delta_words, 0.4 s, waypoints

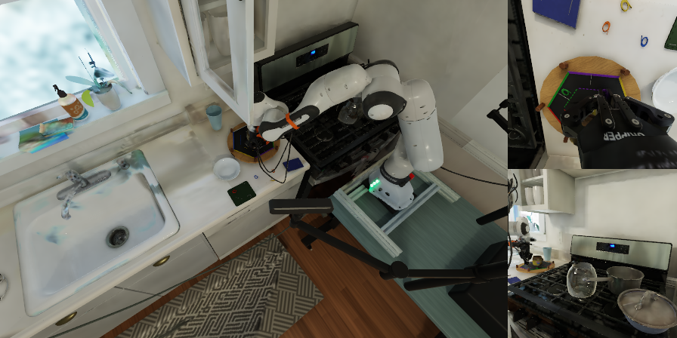R 15 999 753, 2 100 2, -78 3 -62, 14. Camera 1056, 0 85 53, 100 0 0

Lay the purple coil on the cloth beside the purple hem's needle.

R right 25 down 5 near 6 tipnear 2 cw 6 tipleft 1 close 14
